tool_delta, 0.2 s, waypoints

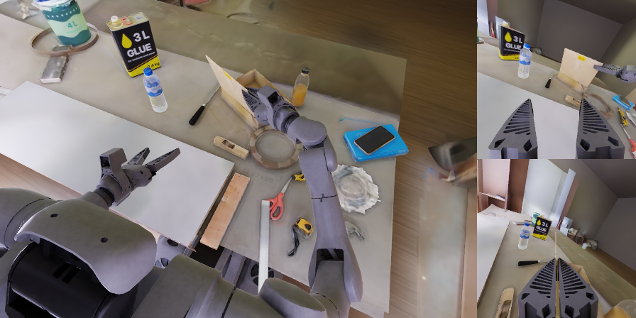R 30 605 684, -51 25 82, 75 -33 57, 3. L -252 693 493, 38 36 85, 90 -34 -26, 119. Camera 836, 0 83 56, 100 -1 0

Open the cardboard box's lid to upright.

R494494500499497496497
